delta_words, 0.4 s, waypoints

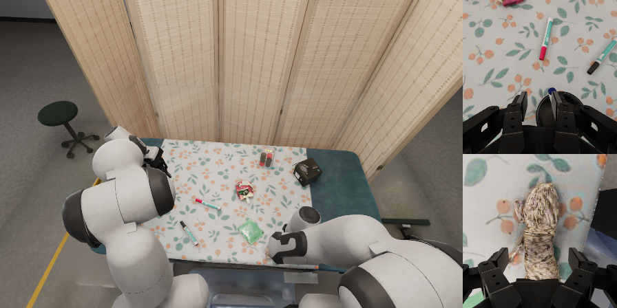R 280 1019 320, -1 100 0, 11 0 -99, 76. L -278 903 590, 49 87 -7, -15 1 -99, 32. Camera 1068, 2 77 64, 100 -3 0

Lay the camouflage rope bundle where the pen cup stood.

R down 19 away 2 tipaway 0 close 1 L right 104 down 30 near 19 tipaway 1 cw 12 tipleft 4 close 1
